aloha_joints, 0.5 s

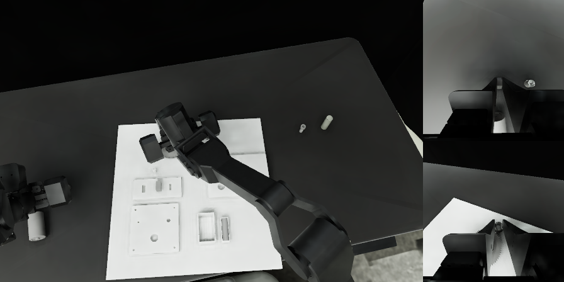R joints 28 137 100 -5 11 10, 562 14 41, 73 17 -66, 23 -97 0, 11. L joints 15 116 71 -10 7 11, 473 360 26, 57 3 -82, 5 -100 0, 7. Camera 154 7 758, 44 -10 -89, -21 -98 0
[0.269, 2.029, 1.233, -0.173, 0.123, 0.187, 0.08, 0.491, 2.393, 1.748, -0.089, 0.194, 0.175, 0.13]

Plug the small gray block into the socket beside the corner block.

[0.269, 2.029, 1.233, -0.174, 0.124, 0.187, 0.00, 0.491, 2.410, 1.761, -0.098, 0.193, 0.178, 0.07]
